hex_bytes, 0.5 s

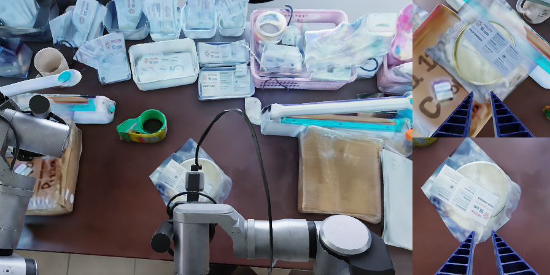R -21 960 166, 1 91 42, 100 0 -2, 30. L -422 896 318, -37 88 29, 72 8 69, 30. Camera 1028, 0 94 35, 100 0 0

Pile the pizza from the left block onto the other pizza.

8CCA99665800800800B4F74F82D95580E7F87E4B5B
